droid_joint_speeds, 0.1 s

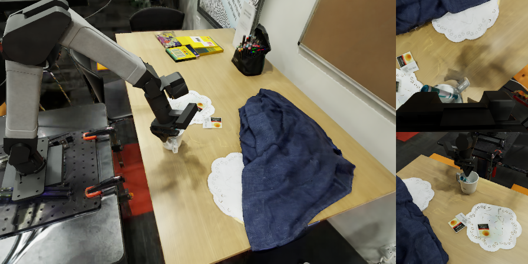R joints 4 115 70 -28 12 48, 392 24 81, 30 -19 -93, -71 -70 -9, 33. Camera 264 -476 650, 31 62 -72, 93 -37 9

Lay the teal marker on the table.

[0.08, -0.40, 0.16, -0.46, 0.12, -0.11, 0.55]
